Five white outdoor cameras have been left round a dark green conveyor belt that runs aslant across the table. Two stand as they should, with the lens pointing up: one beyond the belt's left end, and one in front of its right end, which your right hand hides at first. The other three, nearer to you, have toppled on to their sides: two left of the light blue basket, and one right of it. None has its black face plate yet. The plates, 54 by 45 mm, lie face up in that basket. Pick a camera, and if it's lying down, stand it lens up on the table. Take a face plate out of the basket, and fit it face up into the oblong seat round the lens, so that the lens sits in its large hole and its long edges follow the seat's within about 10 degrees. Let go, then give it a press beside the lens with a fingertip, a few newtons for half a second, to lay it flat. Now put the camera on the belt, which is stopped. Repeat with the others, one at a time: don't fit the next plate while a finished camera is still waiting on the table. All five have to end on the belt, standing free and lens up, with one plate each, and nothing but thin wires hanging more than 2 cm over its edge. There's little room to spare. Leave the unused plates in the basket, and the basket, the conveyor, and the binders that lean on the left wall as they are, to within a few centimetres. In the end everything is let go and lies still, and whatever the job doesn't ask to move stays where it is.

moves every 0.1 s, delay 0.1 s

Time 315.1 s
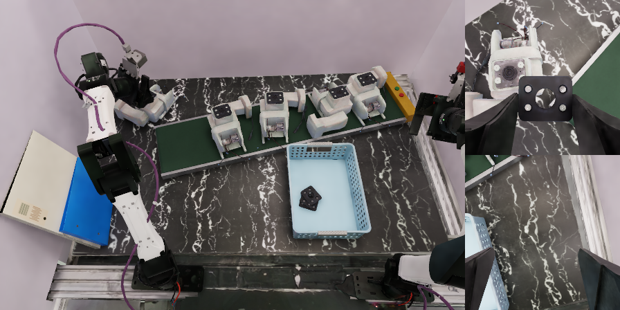C558 R617679374520572567596500472089 L420700434545558568582502443053

L475518510495491501504
L478519507495492501500
L480520506495493501500
L480519508495493501490
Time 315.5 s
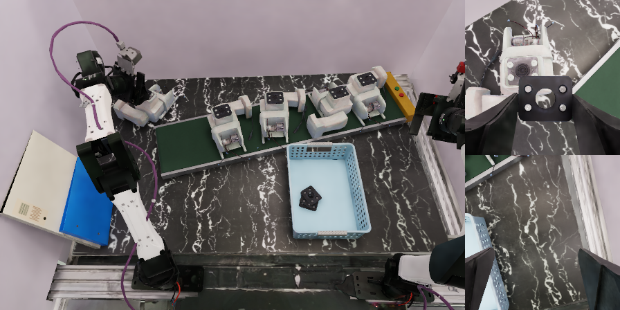C558 R617679374520572567596500472089 L416699436542558570585502447053

L479518509495493501490
L479519509495493501504
L482520506495494501500
L484521504495495501500
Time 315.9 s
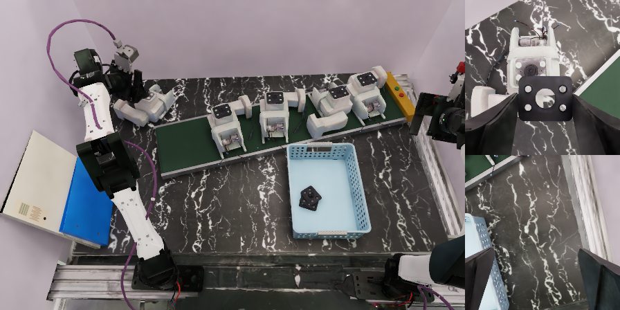C558 R617679374520572567596500472089 L414699438540558571586502450053

L487521503495495501490
L487520503495496502490
L487520503495496502504
L487520503495496502500
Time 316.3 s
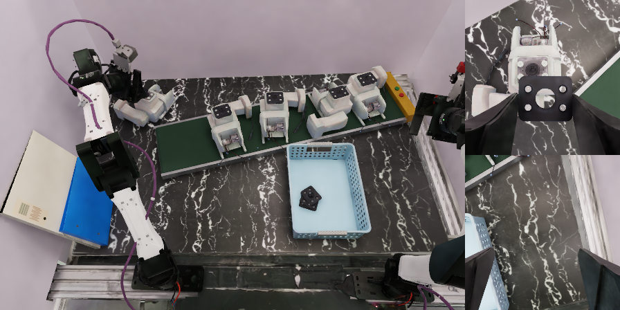C558 R617679374520572567596500472089 L413699438540558571587501450053

L489519503496496502500
L492514501497497501490
L496505500
L499499500500500500504
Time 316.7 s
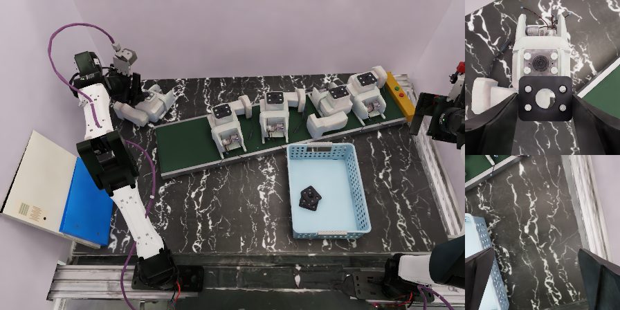C558 R617679374520572567596500472089 L410704438537562570588500453053

hold
L501499500
L501498501501501500490
L501498501
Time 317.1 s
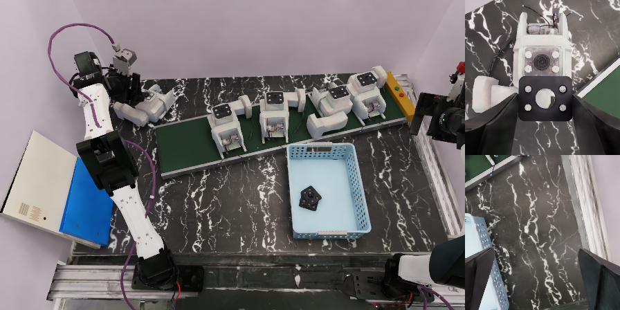C558 R617679374520572567596500472089 L410704438536562570589500454053

L501498501501501500504
L501498501
hold
L501498501501501500490
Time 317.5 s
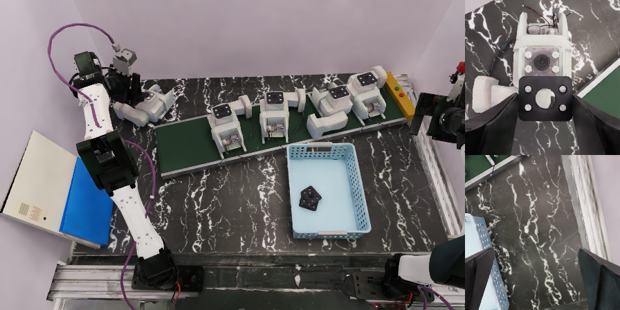C558 R617679374520572567596500472089 L410704438536562570589501454053

hold
L501500500500501500504
hold
L504502505
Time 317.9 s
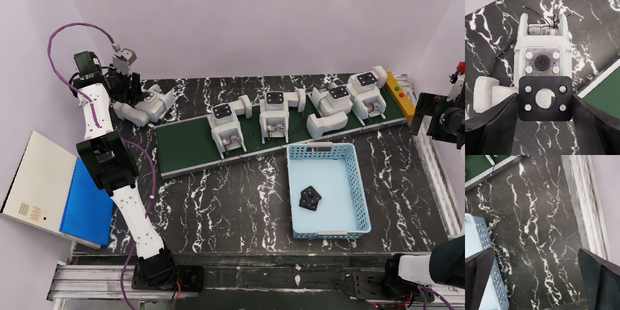C558 R617679374520572567596500472089 L410704438536562570589501454053

L506505509500500500490
L509508516
L512510519499500501504
L513508522
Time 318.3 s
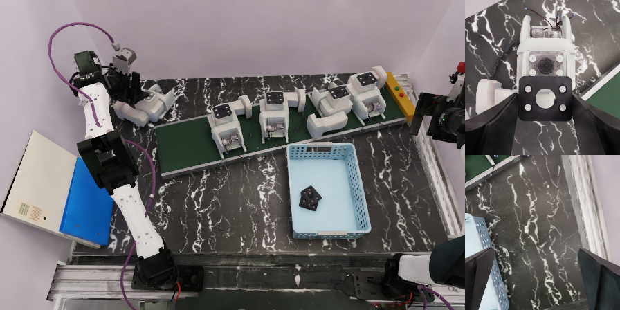C558 R617679374520572567596500472089 L409705441536561570589501454053

L514507519
L510508512497499501490
L506509507497498501490
L504510505497498501504
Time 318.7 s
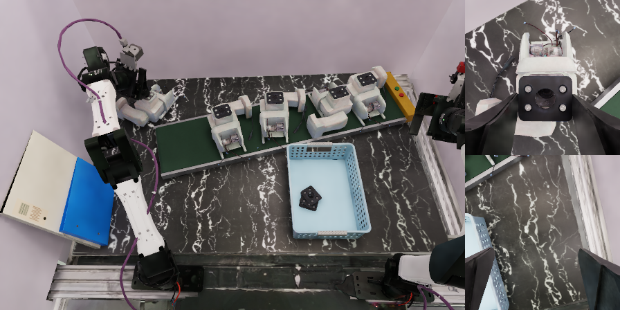C558 R617679374520572567596500472089 L413706447537561570587503451053

L504511504496497501500
L505510504497498501500
L505510504497498501490
L505510501497498500490
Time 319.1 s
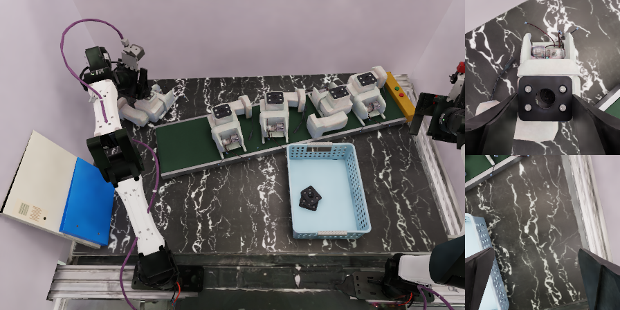C558 R617679374520572567596500472089 L413708448537561570588502452053

L503508500498498500504
L503507500
L503507500
L503506500498498501490
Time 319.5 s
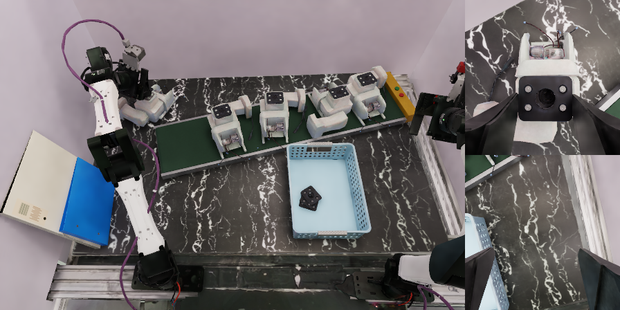C558 R617679374520572567596500472089 L413709448537562570588502452053

L503506501
L503504500499498501504
L503503500
L501500500
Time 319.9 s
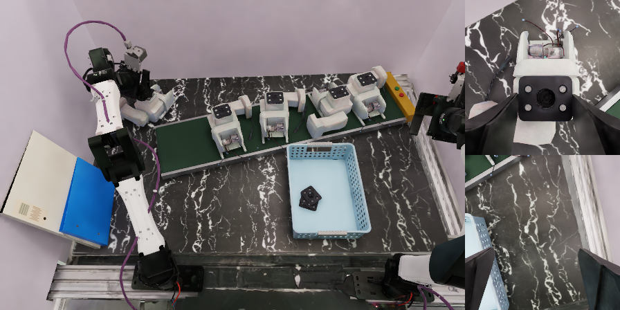C558 R617679374520572567596500472089 L414712448536563569588501453053

L499492500501499501490
L499493499
L499493499500500501504
L499493499
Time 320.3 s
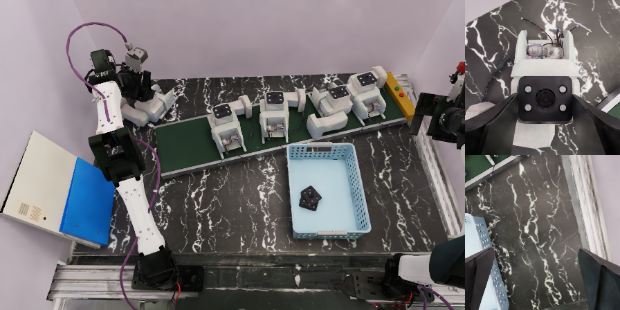C558 R617679374520572567596500472089 L414713449536563569589501453053

L499493499
L500493499501500501490
L500494500
L500496501501501500504
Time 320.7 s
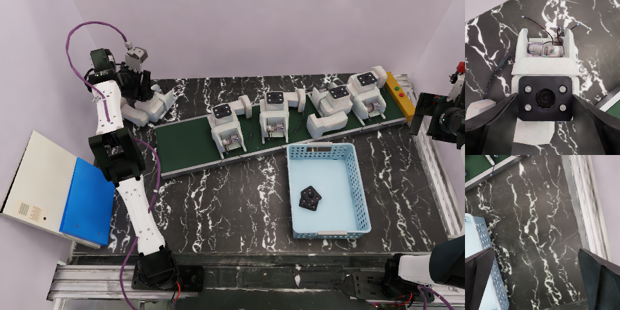C558 R617679374520572567596500472089 L414712448535564569589501454053

L501495500
L501495501502501500514
L501498501501501500513
L501500500501501500511
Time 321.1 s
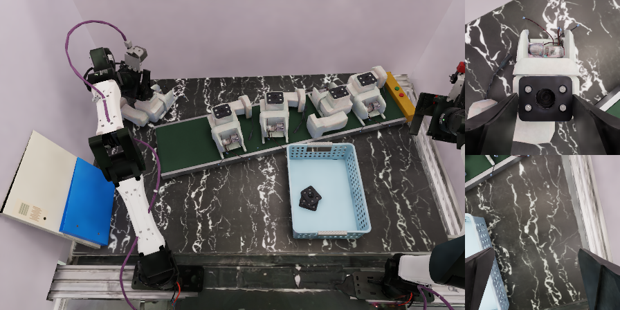C558 R617679374520572567596500472089 L414711448534564569589501454054

hold
hold
hold
L501491500
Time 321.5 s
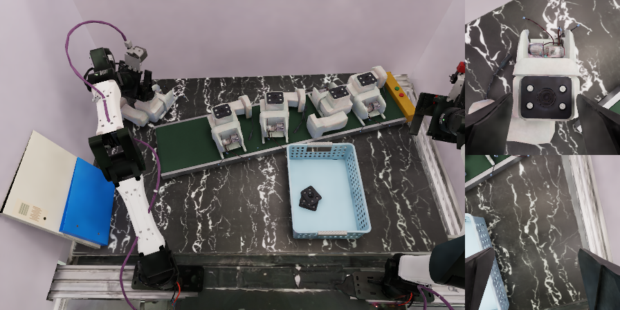C558 R617679374520572567596500472089 L414711448534564569589501454065

L501481500
L504472499
L506469498
L511492495
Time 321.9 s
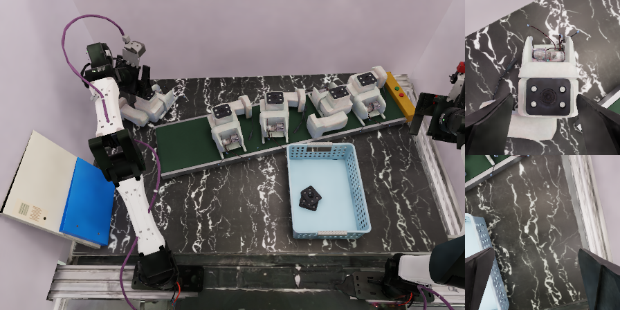C558 R617679374520572567596500472089 L413703449534561572589505454065

L514513492494501497500
L515525491493500497500
L512517493496500498500
L506499498
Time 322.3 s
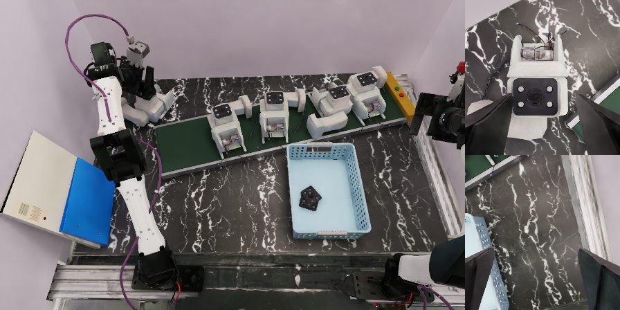C558 R617679374520572567596500472089 L417706447536564568588501453065

L501489503504498501500
L498490504505498501500
L498498502503498500500
L499504501
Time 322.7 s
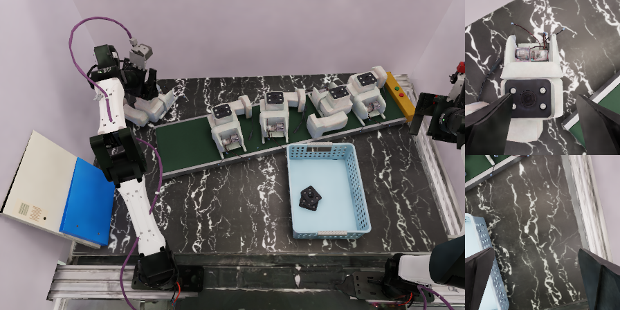C558 R617679374520572567596500472089 L419708446536564568587502452065

L498502501
L498498501
L498493501
L498493501
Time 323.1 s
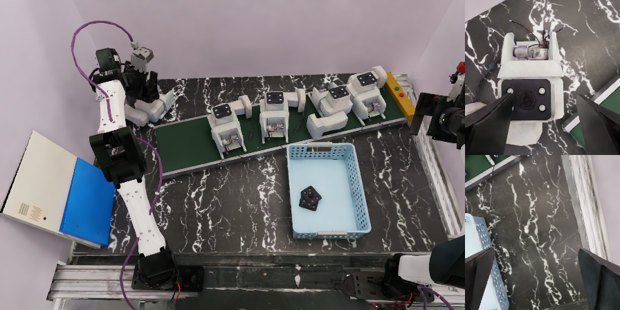C558 R617679374520572567596500472089 L419710447536564568587502452065

L499493500
L499494500
L499497500
hold
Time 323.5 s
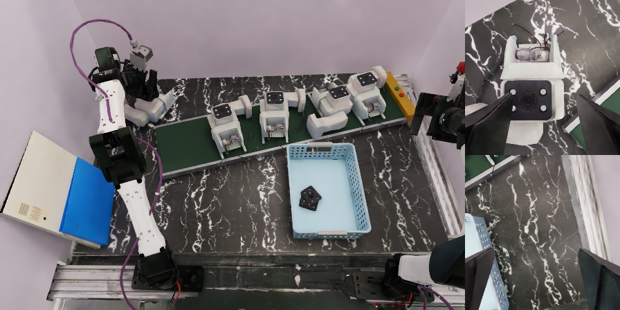C558 R617679374520572567596500472089 L419708447536563569588502452065

L499502499
L499503499
L499502499
hold
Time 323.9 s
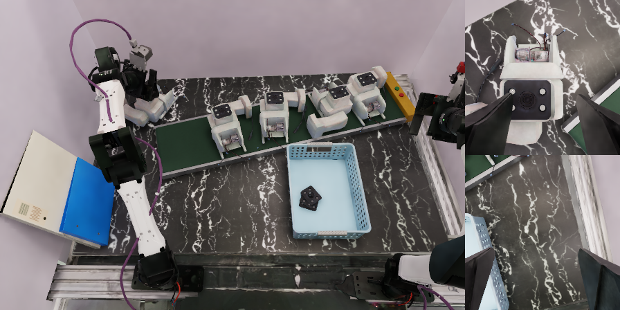C558 R617679374520572567596500472089 L419708447536563569588501453065

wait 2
L498502500
L497504500
L497509500
L498512499
L499510500
L499508500
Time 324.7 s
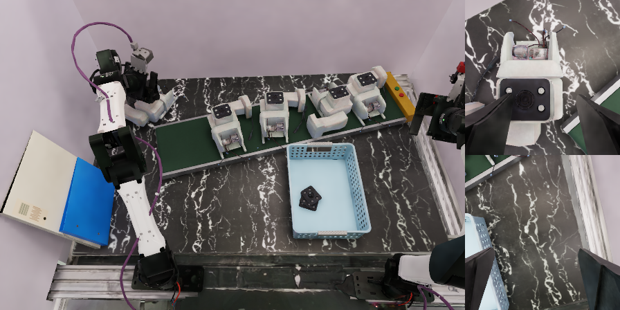C558 R617679374520572567596500472089 L419711446536563568588501453065

L499506501
L499509499
L499510499
L499513498
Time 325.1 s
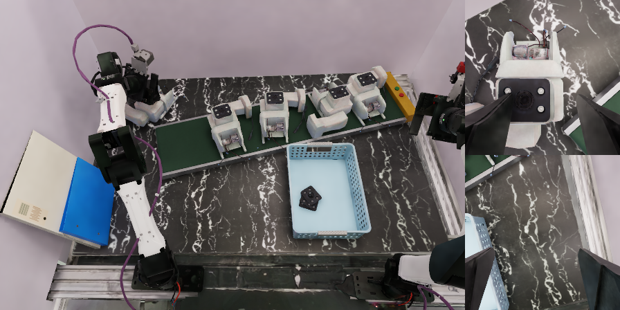C558 R617679374520572567596500472089 L419712446536562570588502453065

L500515498
L499515498
L499514498
L499514498497500500500
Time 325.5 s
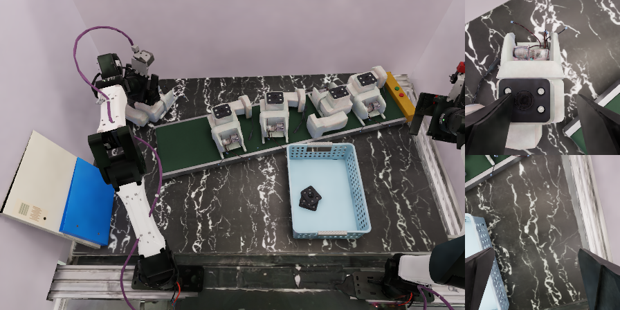C558 R617679374520572567596500472089 L419712446535561571588503453065

L500514497496500500500
L500514497496500500500
L500514497496500500500
L499514497496500500500
L500514498497500500500
L500514498497500500500
L500513498497500500500
L500513497496500499500
L500513497496500499500
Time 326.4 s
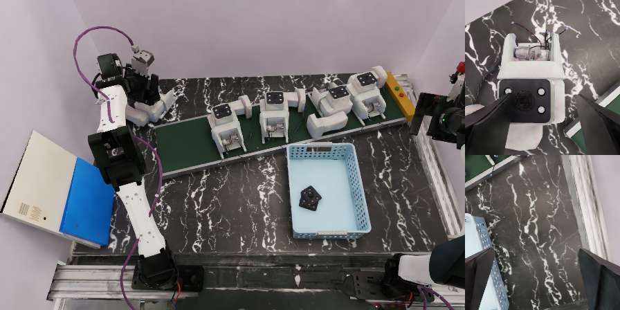C558 R617679374520572567596500472089 L419712446535561571588504453065

L500513497496500499500
L500512497496500499500
L500512497496500499500
L500512497497500499500
L500512497497500499500
L500512497497500499500
L500511497497500499500
L500511497497500499500
L500511497497500499500
L500511497497500499500
L500511497497499499500
L500511497497499499500
L500511497496499499500
L500508497497499499500
L500505497497499499500
L500497498497499499500
L500490499497499499500
L499479500
L498470500
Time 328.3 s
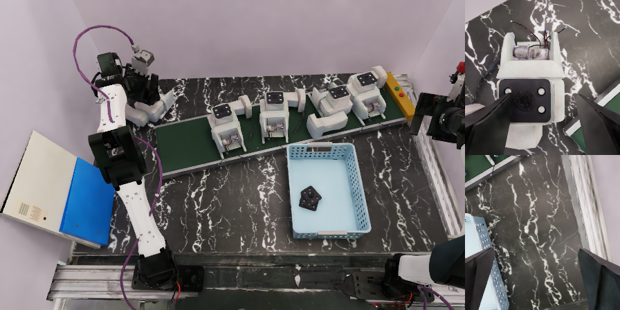C558 R617679374520572567596500472089 L419712446536562570588503452065

L495466499503499497500
L491462499507499496500
L488465500512499494500
L486468500515499493500
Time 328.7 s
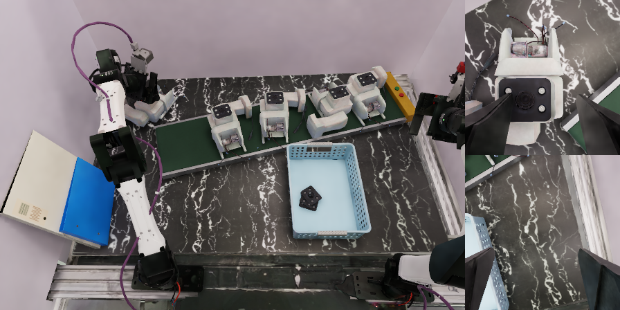C558 R617679374520572567596500472089 L418712446537565567588499452065

L487468501514499494500
L487471501513497495500
L487474503511497496500
L487477502511496496500
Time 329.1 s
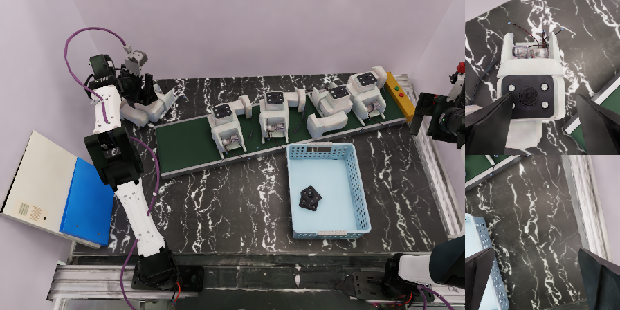C558 R617679374520572567596500472089 L417712446542558570587497451065

L487479502510496497500
L488482502509496498523
L488484502507496499523
L488484502505495500518
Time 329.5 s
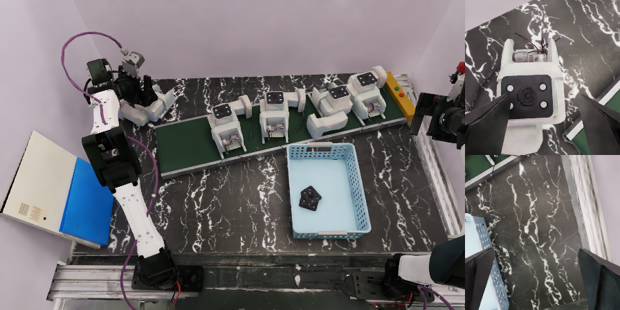C558 R617679374520572567596500472089 L417711446545551573586496450077

L487485501504495500500
L487485500503495500500
L487485500503495500500
L487484500503495500500
L488485500503495500500
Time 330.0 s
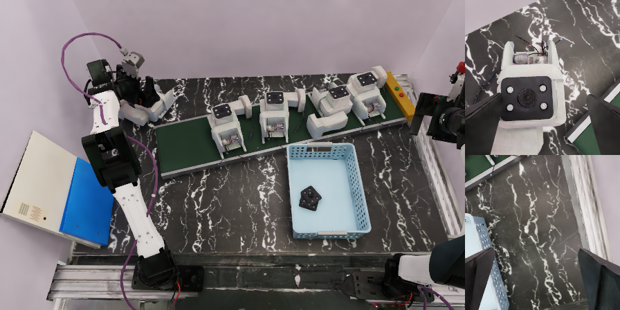C558 R617679374520572567596500472089 L417711446546550574586496449087

L488485500503495501500
L490486499503496501500
L499477504506500502500
L510471508509504502500
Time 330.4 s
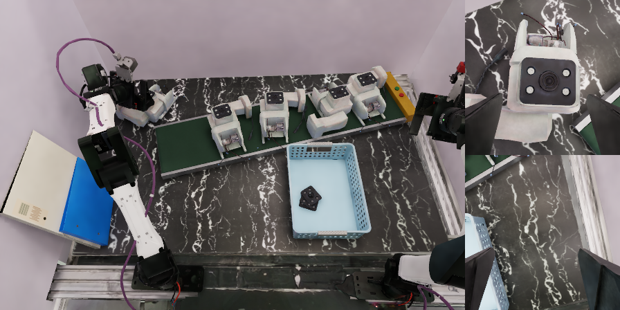C558 R617679374520572567596500472089 L410715444539554575590493458087

L512471509509505502500
L512471508509505502500
L509473507508504502500
L505477505507503501500
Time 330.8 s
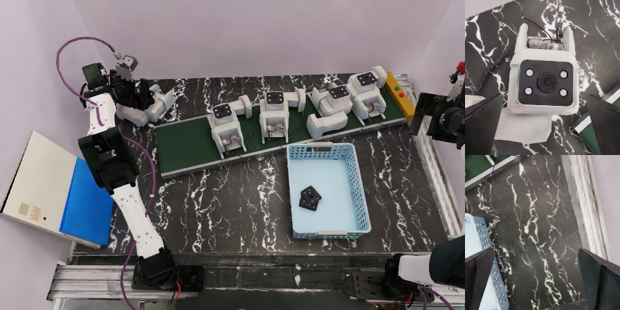C558 R617679374520572567596500472089 L412713445539553575590494457087

L502485504505502501500
L500494502503502500500
L499502500
L499505499
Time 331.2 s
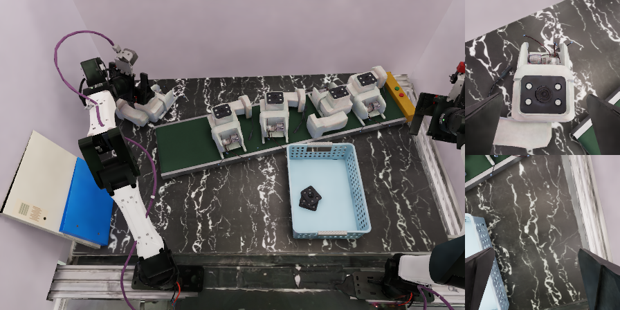C558 R617679374520572567596500472089 L413707446541548578589498455087

L499506499
L499506500
L499506500
L499506500
L499507500
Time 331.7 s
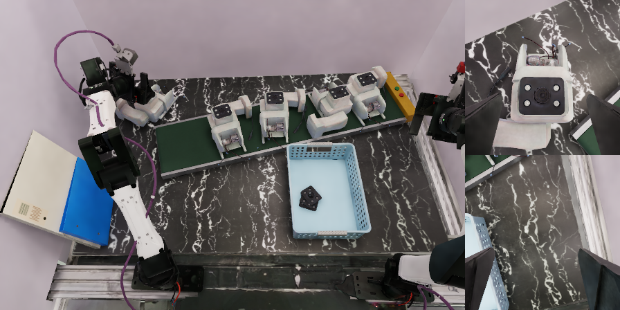C558 R617679374520572567596500472089 L413706447541547578589498454087

L500507499
L499507499
L500512501
L500517504
L502523506
L502528508
L501530509
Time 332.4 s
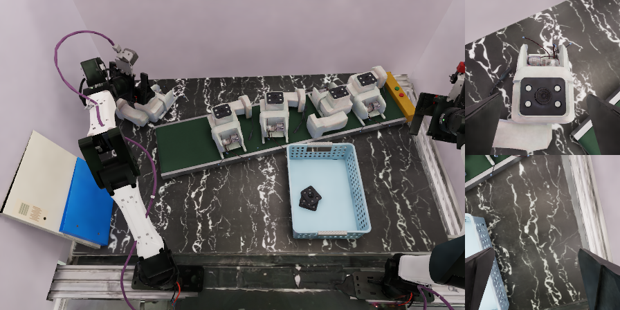C558 R617679374520572567596500472089 L413707447541547578589499454087

L502529508
L503528506
L503524504
L503524504497500499500
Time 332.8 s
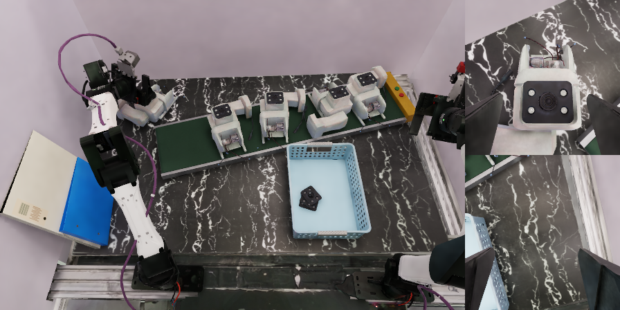C558 R617679374520572567596500472089 L413710449541547578588500453087

L503527503496500499500
L503530503496499499500
L504527504496499499500
L503520503
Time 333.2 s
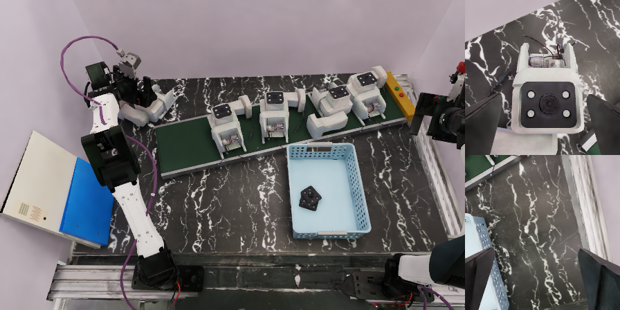C558 R617679374520572567596500472089 L413713450542547577588499453087

L503518502
L501517502
L501517501
L501517501
L501517501
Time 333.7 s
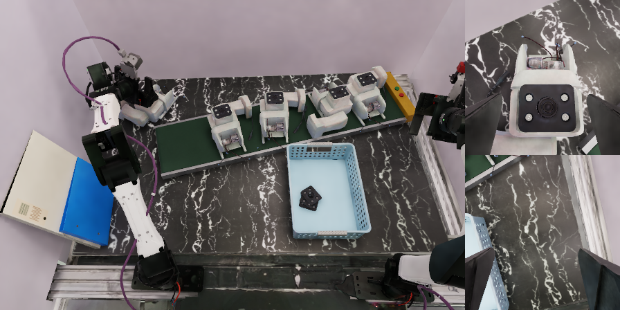C558 R617679374520572567596500472089 L414714450542547577588499453087

L501517501
L500515500
L499510498
L499505498
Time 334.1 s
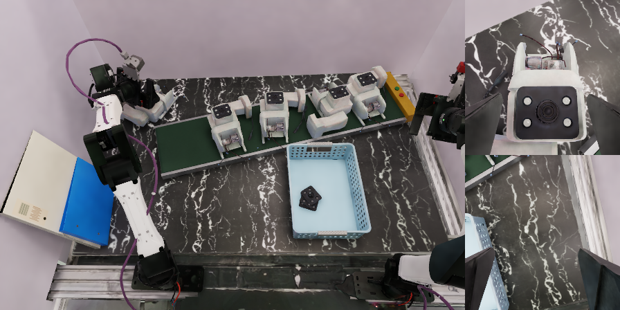C558 R617679374520572567596500472089 L415718451542548577588498453087

L498500499
L499498500
L499497500
L499497500
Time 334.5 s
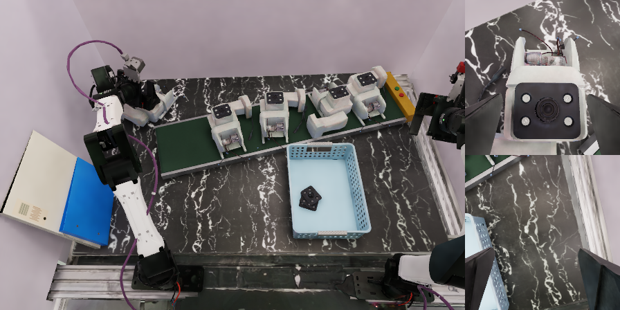C558 R617679374520572567596500472089 L414719451541549576589497454087

L499497500
L499497500
L499497500
L499497500
L500497500
L500497500
L500497500501501500460
L500497500501501500460
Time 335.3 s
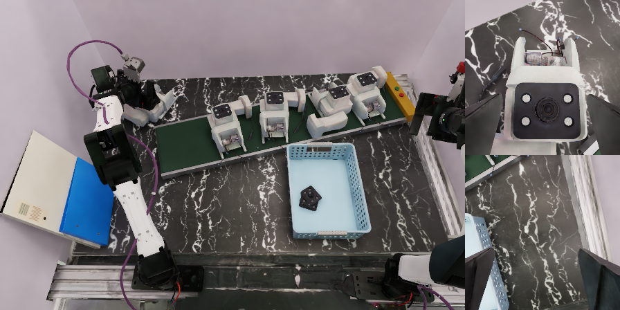C558 R617679374520572567596500472089 L414719451541549576589497454087

L501497500501501500460
L501497500501501500460
L501498500501501500460
L500498500501501500460
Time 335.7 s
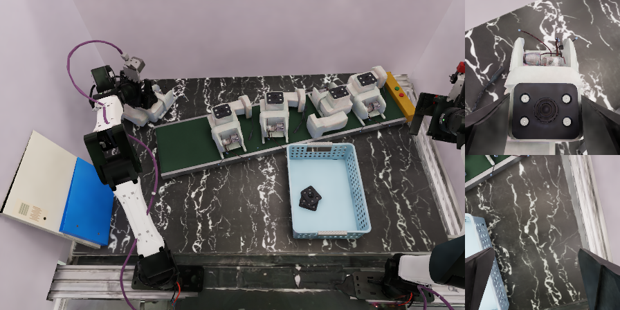C558 R617679374520572567596500472089 L415719451542549576589497454065

L501494501
L501490501
L501480501
L500470502
L500455504
L498443507503500501490
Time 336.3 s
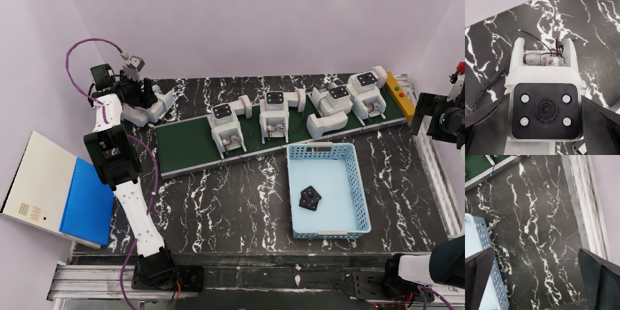C558 R617679374520572567596500472089 L415717450542551575588495454065

L496437504504499501490
L495437499
L496442489500495500490
L496444482498491499490
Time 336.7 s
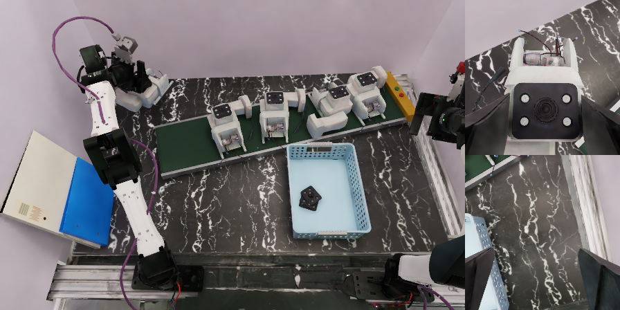C558 R617679374520572567596500472089 L414698452541548578589499454065

L501451469497485499490
L505445459498480500490
L513436454503477502490
L510429471510482504490
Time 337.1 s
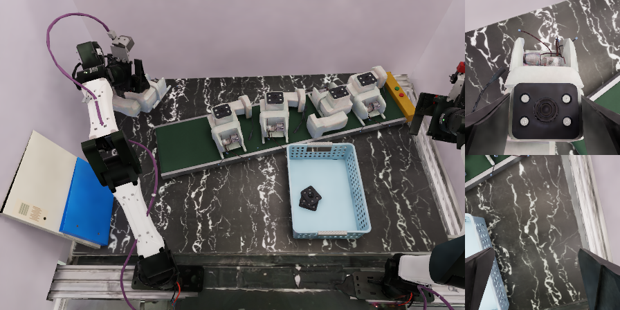C558 R617679374520572567596500472089 L414696443534557575593491465065

L514432479514483505490
L511448487514484505490
L513471480509481503490
L517476474507478503490
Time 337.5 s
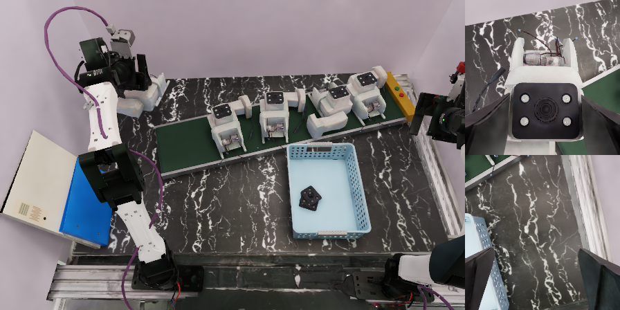C558 R617679374520572567596500472089 L420683433521555580597495478065

L518470476509478503490
L521466477512478504490
L520466479514477504490
L518472479514476504490
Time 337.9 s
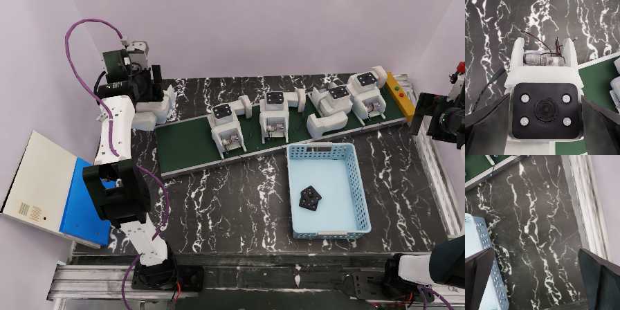C558 R617679374520572567596500472089 L430686423508559580600496493065

L519481480512477503490
L518487482512477503490
L517490484512477503490
L516495486512478502490
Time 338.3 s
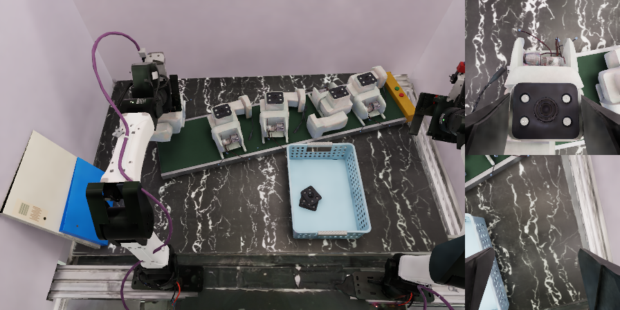C558 R617679374520572567596500472089 L441688413495559580600500506065

L514495490513479502490
L510494493513480501490
L503489498513483501490
L500486501514485501490
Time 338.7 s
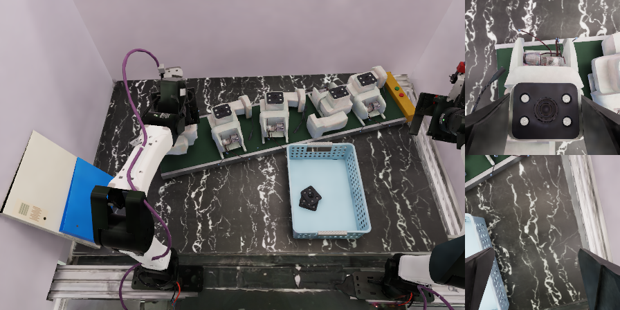C558 R617679374520572567596500472089 L450696407485560579599503517065

L498484503514487501490
L498485503513488501490
L500484503512490500490
L498483503512490500490
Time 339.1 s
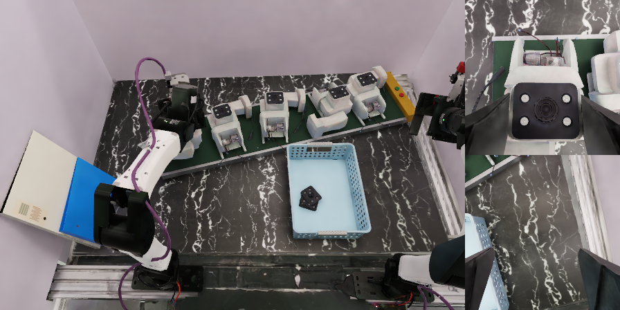C558 R617679374520572567596500472089 L452699406480558579597503523065

L496483504511491500490
L496485504511492501490
L496485504510492501490
L497487504510493501490
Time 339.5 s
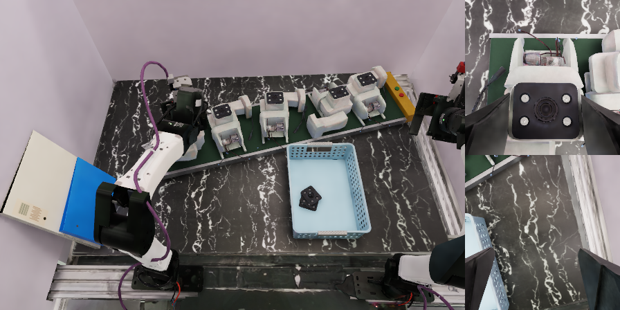C558 R617679374520572567596500472089 L454701406478557579597503525065

L496486505510493500490
L494484505510493500490
L493483506509493501490
L493481506509494501490
